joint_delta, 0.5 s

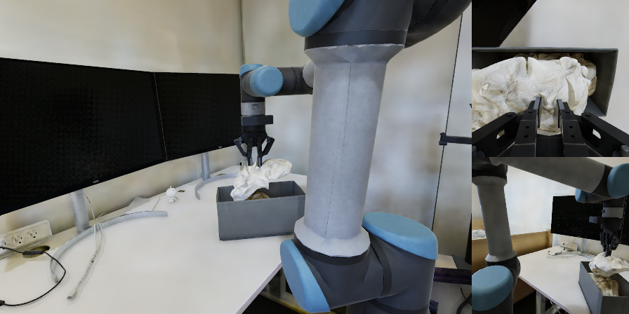R joints -230 -96 109 -104 -90 187, 383 -250 229, 0 0 -100, 84 54 0, 18. Camera 54 494 441, 46 -86 -23, -89 -46 -5

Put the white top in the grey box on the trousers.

R500510530457499500482
